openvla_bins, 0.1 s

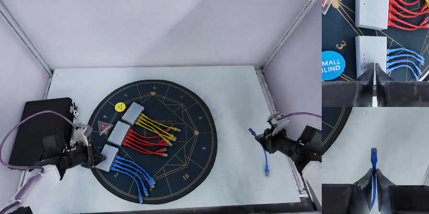R 397 122 787, -39 -35 85, 87 -45 22, 6. L -235 201 786, 56 -12 82, 82 1 -57, 0. Camera 837, 2 -47 -88

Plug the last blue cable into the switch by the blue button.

125 121 113 127 127 127 0 128 128 128 128 128 128 0
